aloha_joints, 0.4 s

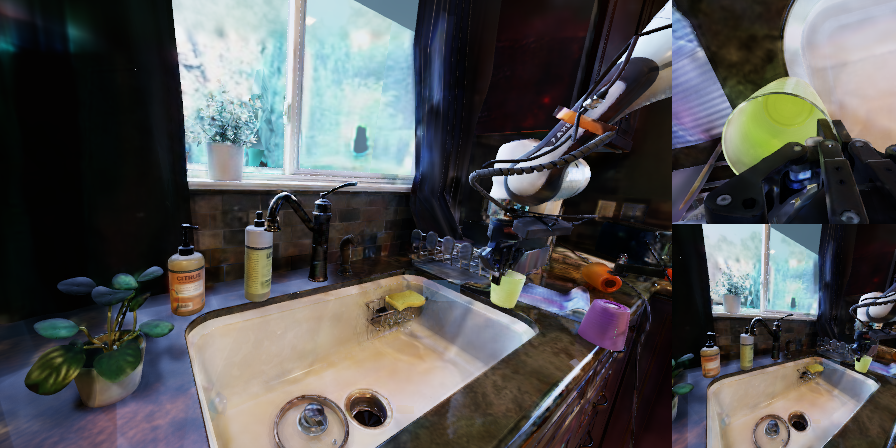R joints 44 0 -58 -147 -11 148 8, 436 -126 72, -1 -10 -100, 25 96 -10, 4. Camera 122 604 324, 81 -54 -20, -54 -84 7
[0.760, -0.002, -1.019, -2.567, -0.188, 2.589, 0.137, 0.05]

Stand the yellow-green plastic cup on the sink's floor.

[0.763, -0.010, -1.022, -2.570, -0.182, 2.583, 0.133, 0.00]
